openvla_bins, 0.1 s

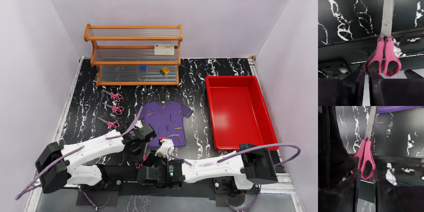R -49 247 839, -35 -21 91, 87 28 40, 19. L -103 248 864, 3 45 89, 98 17 -12, 6. Camera 947, -1 -51 -86

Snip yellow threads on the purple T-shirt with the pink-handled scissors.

128 128 128 128 128 128 53 128 128 128 128 128 128 0
